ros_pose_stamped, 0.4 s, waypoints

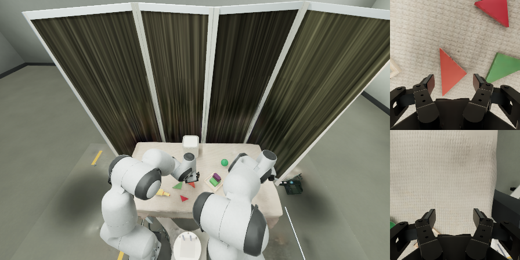R 325 -423 193, 0 1 -100, -100 3 0, 61. L 403 -9 49, 0 0 -100, -19 98 -1, 62. Camera -110 -56 1147, 69 2 -72, 2 -100 0
right_pose: {position: {x: 0.3250, y: -0.4226, z: 0.1929}, orientation: {x: -0.698, y: 0.716, z: 0.003, w: 0.003}}
right_gripper: {position: 0.0608}
left_pose: {position: {x: 0.4032, y: -0.0091, z: 0.0493}, orientation: {x: -0.098, y: 0.995, z: -0.003, w: 0.002}}
left_gripper: {position: 0.0623}

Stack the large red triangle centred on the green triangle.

right_pose: {position: {x: 0.3250, y: -0.4224, z: 0.1929}, orientation: {x: -0.698, y: 0.716, z: 0.003, w: 0.003}}
right_gripper: {position: 0.0614}
left_pose: {position: {x: 0.4034, y: -0.0081, z: 0.0178}, orientation: {x: -0.098, y: 0.995, z: -0.002, w: 0.003}}
left_gripper: {position: 0.0627}
